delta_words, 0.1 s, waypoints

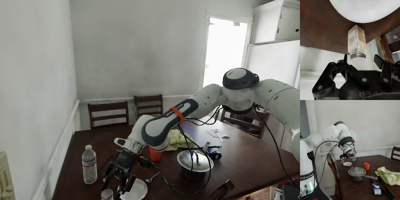R -144 481 477, -42 72 -55, 78 -1 -62, 76. Camera 581, 1 22 98, 100 -3 0

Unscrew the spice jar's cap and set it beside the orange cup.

R left 6 up 3 away 3 tipnear 1 tipleft 1 close 40
